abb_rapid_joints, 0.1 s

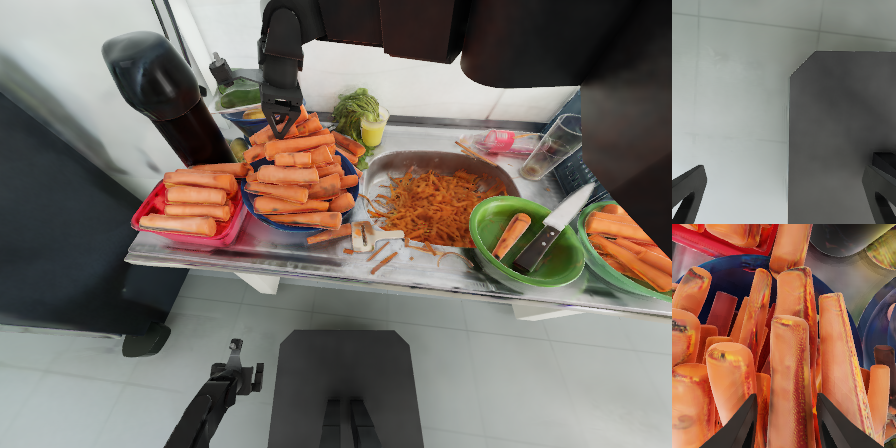R joints -93 -10 107 -40 -92 55 59, 615 150 200, -7 26 -96, 97 25 -1, 38. L joints -29 -12 5 64 9 -9 -21, 168 317 -325, 26 0 -97, 1 -100 0, 99. Torso joints 12. Base. Camera 222 26 477, 51 1 -86, 1 -100 -1
T_ROB_R: MoveAbsJ [-92.5,-9.7,106.5,-40.2,-92.4,55.1,59.4], vmax, fine, tool0;
T_ROB_R: g_MoveTo 37.7;
T_ROB_L: MoveAbsJ [-29.2,-11.9,4.7,64.0,8.9,-9.1,-20.8], vmax, fine, tool0;
T_ROB_L: g_MoveTo 99.0;
Set_torso [12.4];
Set_base [0.0,0.0,0.0];

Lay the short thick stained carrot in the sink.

T_ROB_R: g_MoveTo 34.4;
